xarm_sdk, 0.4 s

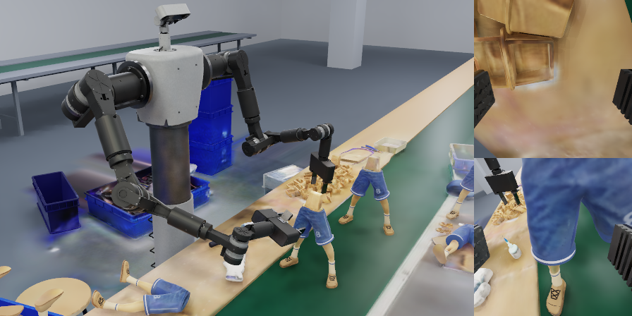R 630 -107 206, 10 96 -26, 93 -18 -33, 79. L 459 477 92, -12 7 -99, 83 -53 -14, 80. Camera 1326 -1485 1000, -52 78 -34, 83 56 0
right.set_servo_cartesian([629.5, -106.9, 205.5, -128.5, -65.4, 30.1])
right.set_gripper_position(845)
left.set_servo_cartesian([459.0, 476.7, 91.9, -171.8, 0.2, 57.4])
left.set_gripper_position(849)

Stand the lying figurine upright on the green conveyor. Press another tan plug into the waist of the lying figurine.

right.set_servo_cartesian([621.7, -108.4, 203.7, -128.8, -63.5, 31.4])
right.set_gripper_position(850)
left.set_gripper_position(850)
